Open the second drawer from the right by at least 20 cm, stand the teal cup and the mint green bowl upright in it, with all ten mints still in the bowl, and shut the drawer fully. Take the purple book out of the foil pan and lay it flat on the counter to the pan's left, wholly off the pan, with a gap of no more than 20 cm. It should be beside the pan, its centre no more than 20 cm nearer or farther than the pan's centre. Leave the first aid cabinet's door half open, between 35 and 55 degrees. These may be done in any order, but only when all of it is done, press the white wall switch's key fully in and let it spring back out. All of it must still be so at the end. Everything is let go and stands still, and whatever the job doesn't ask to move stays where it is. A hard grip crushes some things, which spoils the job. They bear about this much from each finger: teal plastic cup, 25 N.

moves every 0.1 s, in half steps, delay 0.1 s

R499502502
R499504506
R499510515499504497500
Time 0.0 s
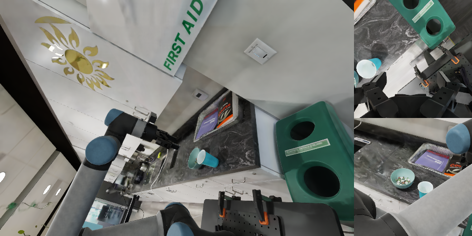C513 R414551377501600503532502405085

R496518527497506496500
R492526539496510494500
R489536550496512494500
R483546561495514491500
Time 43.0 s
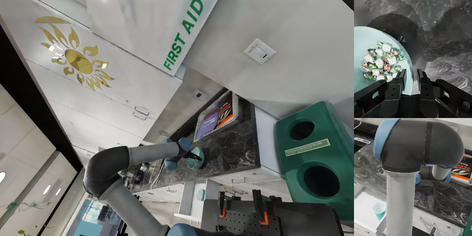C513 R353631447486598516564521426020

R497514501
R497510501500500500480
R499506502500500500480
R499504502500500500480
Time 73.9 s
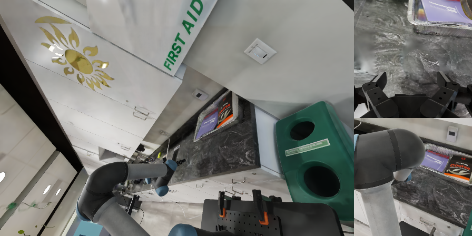C513 R332612466540577550587485453085

R649520687461498489500
R676520694457498492500
R647516650465498494500
R657514638464498496500
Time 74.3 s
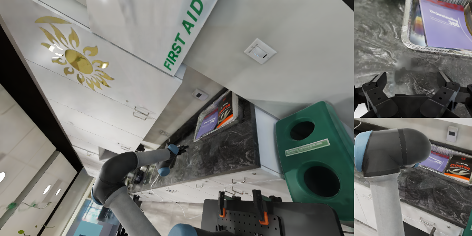C513 R347614485542582539587476456085

R655510619468498498500
R649510605470498498500
R623508581476498499500
R587508554484500501500
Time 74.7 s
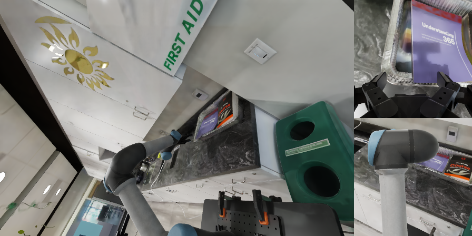C513 R364614499543586529587470461085

R554506531488500501500
R530506515
R516506508
R509508504
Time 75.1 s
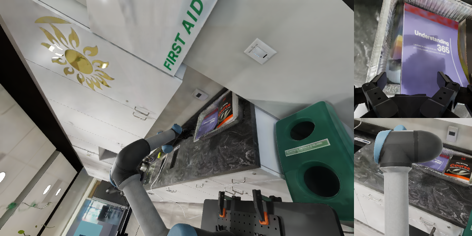C513 R370614503543587525587468462085

R505508503
R504508502
R504506502
hold
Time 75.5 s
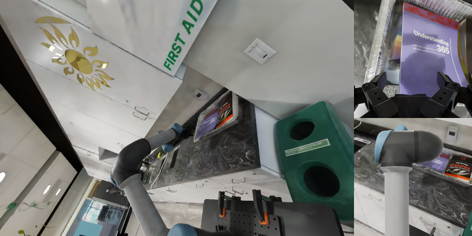C513 R371615503543587524587468462085

hold
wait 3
R505506503
R515514505
R522522509
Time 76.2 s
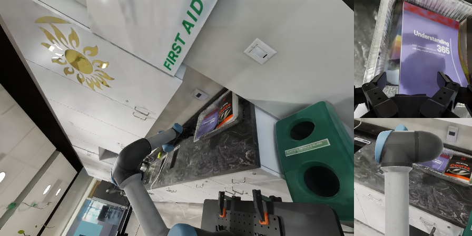C513 R372616503543587524587468462085

R524524510
R525528512
R527530513
R529532514
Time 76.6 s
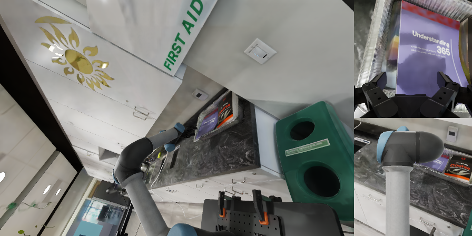C513 R375620505543587524587468462085

R525528512
R523532511
R523534511
R522538513
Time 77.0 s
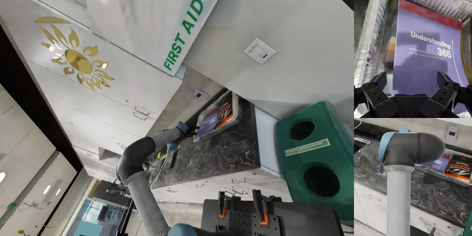C513 R377623506543587524587468462085

R519534512
R519534512
R519532512
R517530511
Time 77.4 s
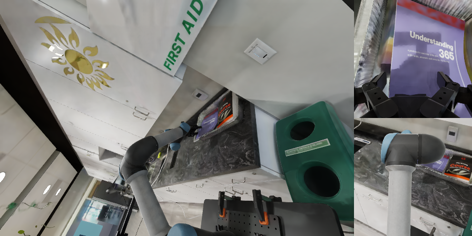C513 R380628507543587524587468462085

R515528510
R512524508
R510520507
R509510504499498493500
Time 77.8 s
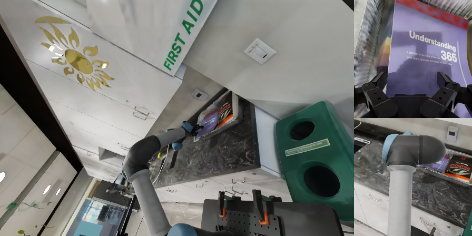C513 R382631508543587524587468462085

R507500504495496487500
R510488503489494477500
R508480502485492468500
R508472502478490458500
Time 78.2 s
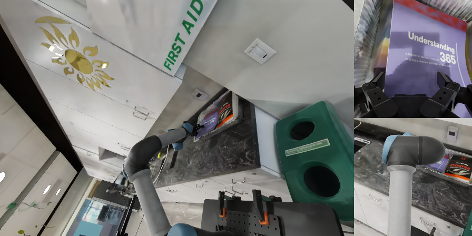C513 R383630509549584522585459465085

R508466502474490449500
R507460504472488444500
R507456504471488441500
R506454505469488440500
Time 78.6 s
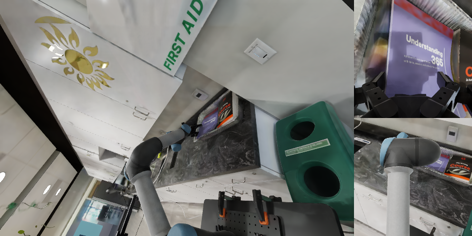C513 R384626509566573516575438475085

R504452506469488440500
R501454507470488443500
R501454507473488446500
R499460506475488452500
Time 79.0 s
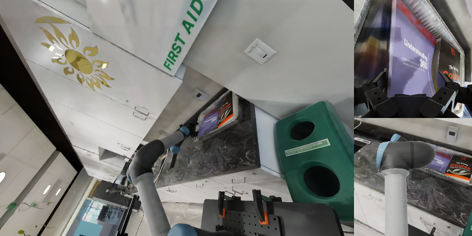C513 R385621509580559512560422485085

R499464506478490458500
R498474504484492470460
R496482503490496479460
R497490501495498488460
